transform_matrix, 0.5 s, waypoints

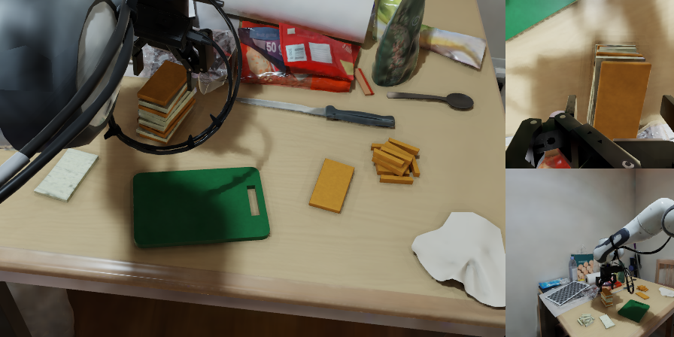R 748 -61 97, -1 -1 -100, 26 97 -1, 82. Camera 22 -199 743, 66 -1 -75, 7 -99 8
matrix: -0.965 0.261 -0.006 0.748 0.261 0.965 -0.007 -0.061 0.004 -0.009 -1.000 0.097; gripper: 0.082

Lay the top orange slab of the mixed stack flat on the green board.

matrix: -0.946 0.325 -0.003 0.756 0.325 0.946 0.000 -0.063 0.003 -0.001 -1.000 0.093
